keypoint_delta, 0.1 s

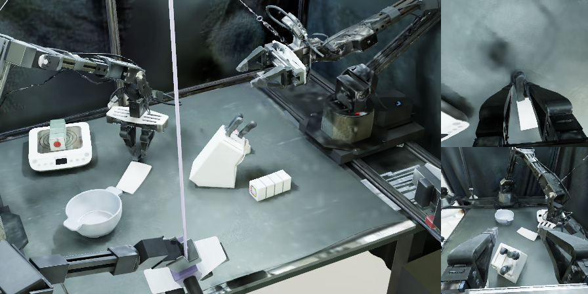R 60 650 1257, -91 6 -41, -41 -2 91, 63. L -209 891 1302, 0 100 -1, 95 0 -31, 15. Camera 910, 0 56 83, 100 0 0

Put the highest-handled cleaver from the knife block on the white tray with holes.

R500500500 L498503500485501501513501492
